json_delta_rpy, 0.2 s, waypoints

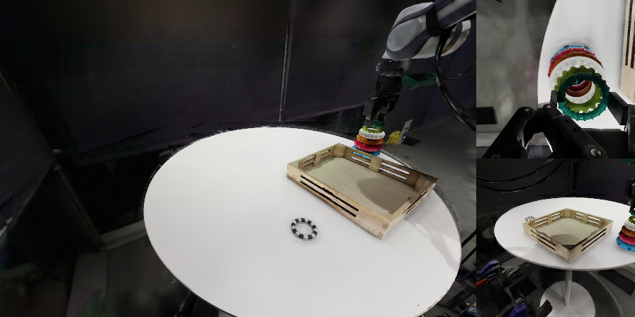R 623 -222 132, 1 0 -100, 7 100 0, 64. Camera 283 553 379, 77 -41 -49, -49 -87 -4

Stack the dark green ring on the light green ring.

{"arm": {"position": {"x": 3.0, "y": 1.6, "z": 0.1}, "rotation": {"roll": -0.1, "pitch": 0.1, "yaw": 0.0}, "grip": 0.27}}
